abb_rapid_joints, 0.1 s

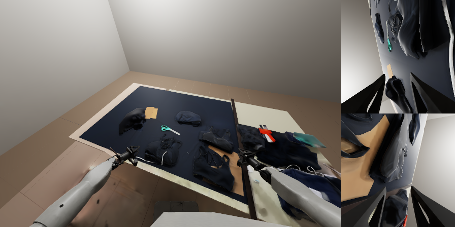R joints 21 -60 18 83 37 7 -13, 471 -506 122, 86 21 -46, 45 11 89, 49. L joints -10 52 -24 -85 -58 -24 -7, 495 338 119, 67 -58 -46, -35 30 -89, 49. Torso joints -30. Base. Camera 158 61 913, 69 0 -72, 0 -100 0
T_ROB_R: MoveAbsJ [20.6,-60.0,18.5,83.5,37.0,6.7,-13.0], vmax, fine, tool0;
T_ROB_R: g_MoveTo 49.2;
T_ROB_L: MoveAbsJ [-9.7,51.5,-23.6,-84.9,-57.6,-23.7,-7.2], vmax, fine, tool0;
T_ROB_L: g_MoveTo 48.6;
Set_torso [-30.0];
Set_base [0.0,0.0,0.0];

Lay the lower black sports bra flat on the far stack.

Stop;
